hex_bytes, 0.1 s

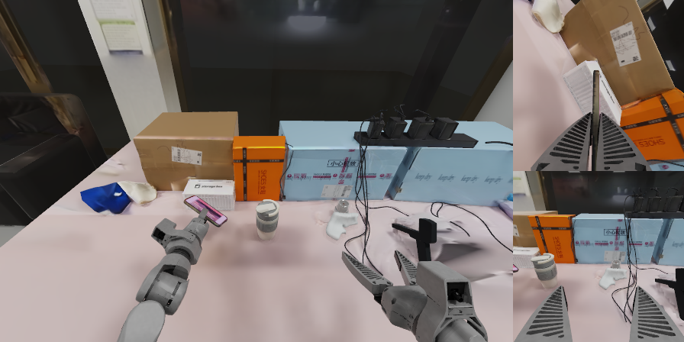R 283 454 289, -2 40 92, 100 -1 3, 119. L -183 557 523, 2 33 94, 48 -83 28, 12. Base. Camera 664, 1 58 82, 100 -1 0

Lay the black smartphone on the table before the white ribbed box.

8008008008008008000297EE7A38228F58B9677FFF800800800
